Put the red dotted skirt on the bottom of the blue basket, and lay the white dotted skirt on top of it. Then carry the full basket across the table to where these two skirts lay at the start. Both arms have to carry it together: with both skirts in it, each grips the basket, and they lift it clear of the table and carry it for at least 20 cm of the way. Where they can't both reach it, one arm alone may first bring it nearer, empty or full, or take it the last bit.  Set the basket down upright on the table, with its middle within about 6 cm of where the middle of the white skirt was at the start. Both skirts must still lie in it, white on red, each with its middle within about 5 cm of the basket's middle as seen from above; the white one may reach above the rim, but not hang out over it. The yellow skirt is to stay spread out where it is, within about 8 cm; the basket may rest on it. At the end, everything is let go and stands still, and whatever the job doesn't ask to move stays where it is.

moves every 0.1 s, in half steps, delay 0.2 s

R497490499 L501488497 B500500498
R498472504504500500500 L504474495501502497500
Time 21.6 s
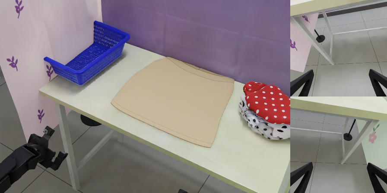C541 R539760414555551566582484445100e479740312 L419768485536556574584516447099e352740390

R492442505509498499500 L509436492503504491500
R485420507512498500500 L509412487504506488500
R484398505516498499500 L507390488510508486500
R483392504516498499500 L502382492510506486500
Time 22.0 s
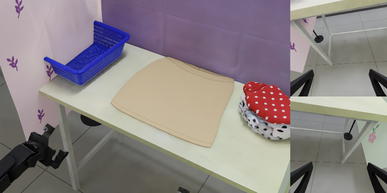C541 R538758414554552566582484445100e479740312 L421764484538557573583514446099e352740390

R483386504516500499500 L501382490509506487500
R483384506519498500500 L504380488510508486500
R482380509521498499500 L503376491510508486500
R484378508519500500500 L503376493510506486500
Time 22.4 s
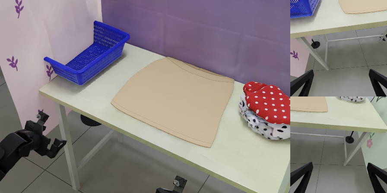C541 R534740413552550570583489445100e479740312 L423743480548551571581507441099e350740390

R479378509519498500500 L505368497512506485500
R479378509521498499500 L506370494512506485500
R483380506521500499500 L505372492513506487500
R480382506519500500500 L505374490512506485500
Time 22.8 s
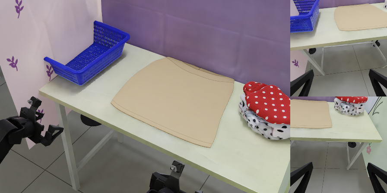C541 R531721414550546573584494446100e481739317 L424723477555546569578502437099e350739394

R486418504516498499500 L501414497511504491500
R493454504512498497500 L495454503508500495500
R500488500 L493488504
R500492500 L497492502
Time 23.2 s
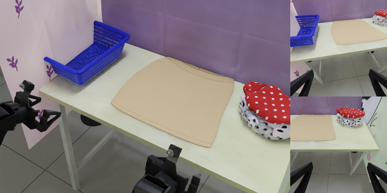C541 R528705415550540577584499446100e483738323 L426706475561539569575500434099e353738400

R500492500 L497494502
R500492500 L497494502
R500496500 L497494502
L500496500
hold
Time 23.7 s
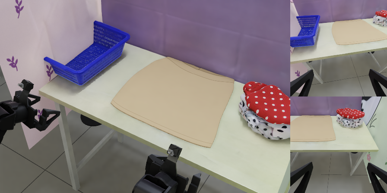C541 R528704415550539577584499446100e483738323 L425705475561539569575500434099e353738400

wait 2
B505499502
B510498503
B515498504
B518497505
B520496506
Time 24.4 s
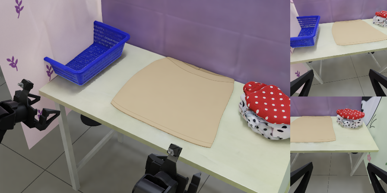C541 R528704416550539577584500446100e484738324 L426705476561538569575500434099e353738401

B520496506
B520495506
B520495506
B520495506
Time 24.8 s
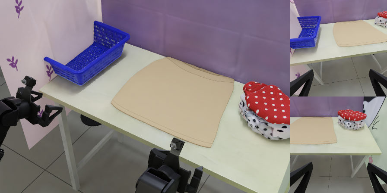C541 R530704420549539578585500447100e486738328 L427705479560538570576500435099e355738403

B520496506
B520496506
B520496505
B520496506
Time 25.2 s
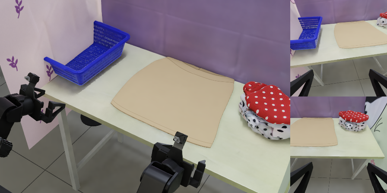C541 R532704426548539579585500448100e489738333 L428705484559538571577500436099e358738407

B521495506
B521495506
B521495506
B520495505
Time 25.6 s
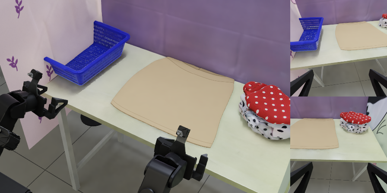C541 R534704431547539579586500449100e492738338 L429705488558538572577500437099e360738410

B520496505
B520496506
B520496506
B520496506
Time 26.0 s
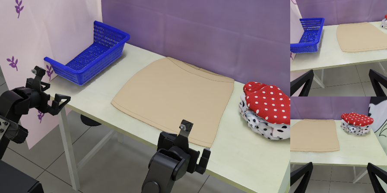C541 R536704437546539580586500450100e496738343 L431705492558538572578500438099e362738414

B520495506
B520495506
B520495506
B520495505
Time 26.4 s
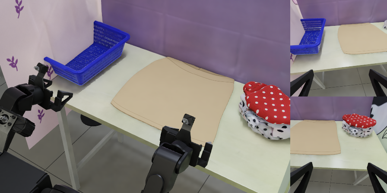C541 R538704442545539580587500451100e498738348 L432705496557538573579500439099e364738417

B520496505
B520496505
B520496506
B520495506
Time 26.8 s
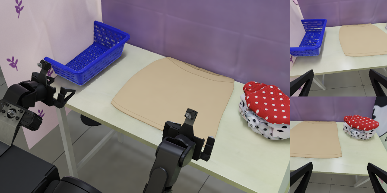C541 R540704448545539581588500452100e501738353 L433705501556538574580500439099e366738420

B520495506
B520495506
B520495506
B520496506
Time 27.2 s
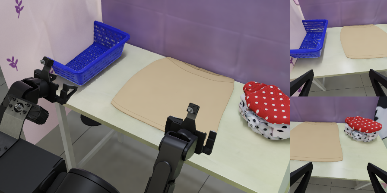C541 R542704453544539581588500453100e504738358 L434705505555538574580500440099e368738424

B520496506
B520496506
B520495506
B520495505
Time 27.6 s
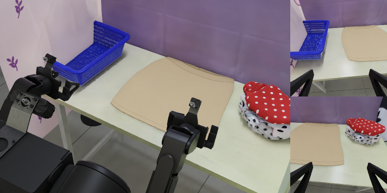C541 R543704458543539582589500454100e507738363 L435705509554538575581500441099e370738427

B520495506
B520495506
B520496506
B520496506
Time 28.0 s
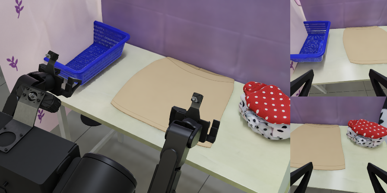C541 R545704464542539582589500455100e510738368 L436705513553538576582500442099e372738430

B520496505
B520495505
B520495506
B520495506
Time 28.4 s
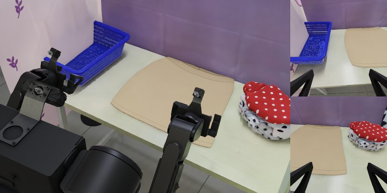C541 R546704469541539583590500456100e512738373 L437705517552538576582500443099e374738434

B520495506
B520496506
B520496505
B520496505
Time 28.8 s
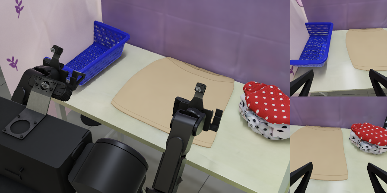C541 R548704475540539583590500457100e515738378 L438705521551538577583500444099e376738437

B520495506
B520495506
B520495506
B520495506
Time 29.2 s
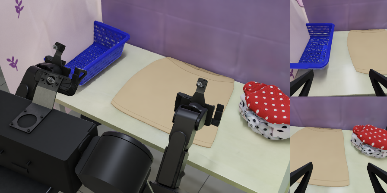C541 R549704480539539584591500458100e518738383 L439705526551538577584500445099e378738441

B520496506
B520496506
B520496505
B520496505
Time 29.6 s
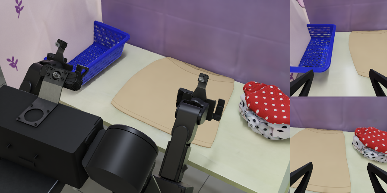C541 R551704486538539584591500459100e520738388 L440705530550538578584500446099e380738444

B515496504
B510497502
B506498501
hold
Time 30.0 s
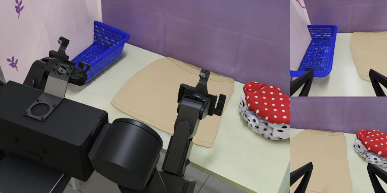C541 R552704490537539584592500460100e522738393 L441705533549538578585500447099e382738447

hold
hold
hold
R513502501498498501460 L502502506499500503460
R525504502494498501460 L506504513498500505460
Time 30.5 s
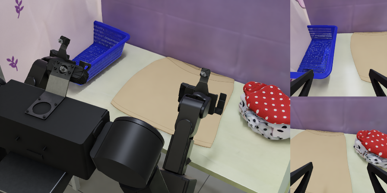C541 R552704492537539585592500460100e523738394 L441705534549538578585500447099e382737449

R556508504488496498460 L515506529495500509468
R584510507483494496480 L520516541491500515488
R583510501485500496500 L516514537492500512500
R578512503486498497500 L516516541493500514500
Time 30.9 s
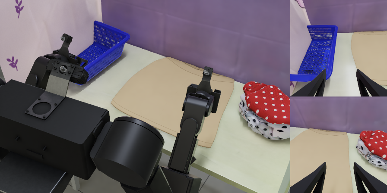C541 R553704493531540586594501465050e526737394 L442704536548540578585501447054e383737451

R575516507482492499500 L518522547491500519500
R590514502483496496500 L520520550490500517500
R595510503483498496500 L520520552488500518500
R589518503480494500500 L519526553487500521500
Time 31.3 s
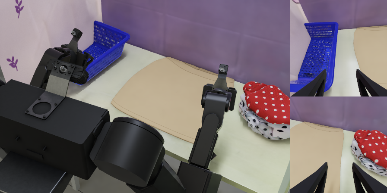C541 R567706495526549583596496472045e539731394 L447706545544549575584507447053e388733462

R587514504482496499500 L518520551490500517500
R593512499481498497500 L515522550490498517500
R587518504480494500500 L519526553487498521500
R586516502481496497500 L520522550488500518500e510460554
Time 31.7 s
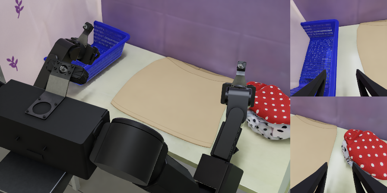C541 R580707497523556580597493477045e550724395 L452708553539557572583511446053e391728471

R584518503482494499500 L521522550488500518500e511460552
R579522501480492500500 L514530548489500520500
R582518499480498500500 L514528546488500518500
R557512495487500499500 L506522530492498512500
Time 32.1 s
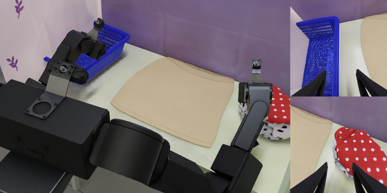C541 R594710499516565575599491486045e560714397 L457711564531567568581518445053e395721482

R544512496489498500500 L503526516494498507500
R540514498489496500500 L502534506495500504500
R550508496491500500500 L502536506
R546502491493502499500 L500530504
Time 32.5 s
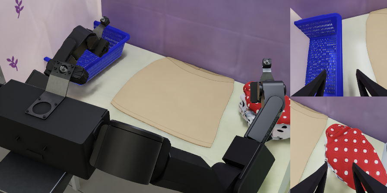C541 R601712500514569571599490490045e565707399 L458713569526571565580522445053e397717487

R536508489490502498500 L499528503496500506500
R531508491490500498500 L501526502498500505500
R532504493493500499500 L503526501
R535502489493502499500 L500524500
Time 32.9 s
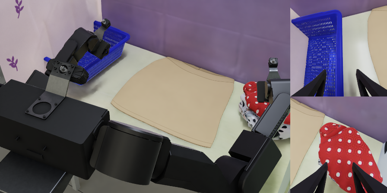C541 R607713501512572568599490493045e568702401 L458717570525572565580522445053e397717487

R536506487493502499500 L499526503495500504500e493496503
R529506487494502496500 L500524500e493496505
R525504487494502496500 L500518500
R519502488 L496506502
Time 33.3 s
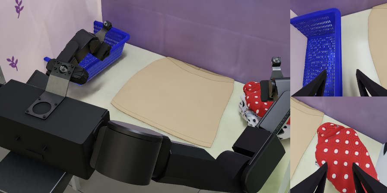C541 R610713501511573567599491494045e570699403 L459720571524573564579524444053e397716487

R519500488 L494506502
R519500488 L496506502
R519500488 L496506502
R513498490 L494504502
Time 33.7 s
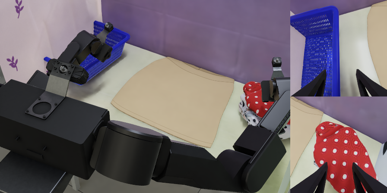C541 R610713501511574567599490495045e570698403 L460721570524573564579524443053e398716487

R505500496 L494504502
L496502502
hold
hold
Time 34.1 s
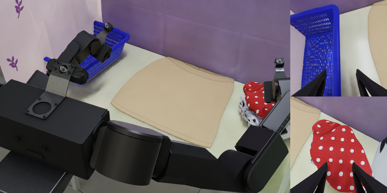C541 R612713500512574566599489494045e571697403 L459721571523574564579524444053e397716487

hold
L499510503
L498518505
L498536510
L497548514
L496560515
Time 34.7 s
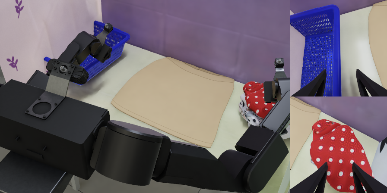C541 R612713500512575566599489494045e571697402 L459722572524573564579523444053e397716487

L496560515
L497542508497500503460
L497524499497500503460
L500510496501500502460
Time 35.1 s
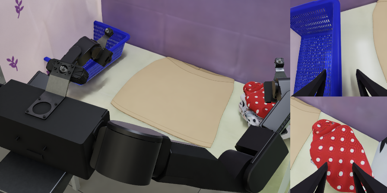C541 R612713500512575565599489494045e571697402 L459730575525573564580522444046e397716487

L501506497500502500480
L503504497500502500484
L501504497500500500484
L501504497500500500484
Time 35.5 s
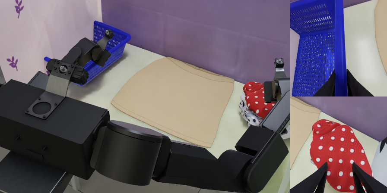C541 R612713500512575565599489494045e571697402 L459732576524573564580523444017e397716487

L501496497
L501490497501500502490
L507472497504500505490
L511454495505500507490
L544456485505500502490
L570460481507498497490
